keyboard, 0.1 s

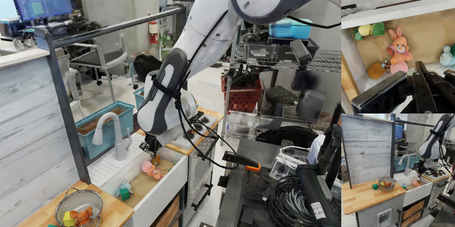R -65 592 711, -8 99 9, -68 1 -73, 0. Camera 635, 0 50 87, 100 0 0

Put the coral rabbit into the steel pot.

> f10 w4 k1 q2 l2 z40
